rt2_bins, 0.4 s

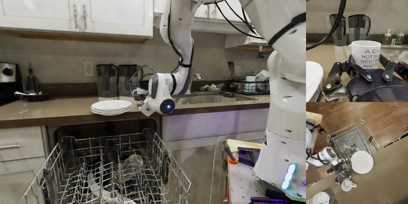R 617 -325 65, 69 -73 -2, -73 -69 1, 80. Camera 184 526 224, 39 -90 -21, -92 -40 0

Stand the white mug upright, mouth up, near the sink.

0 128 128 123 128 128 128 131
